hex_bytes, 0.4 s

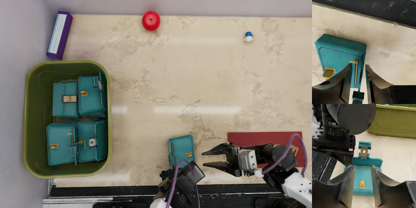R 188 692 -95, -99 3 -14, -14 -6 99, 30. L 97 804 -157, 18 97 -14, -97 14 -21, 19. Camera 870, 4 99 12, 100 -4 0

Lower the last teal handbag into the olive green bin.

8367F87927F580B806A787E87DF8028108467C5C7F
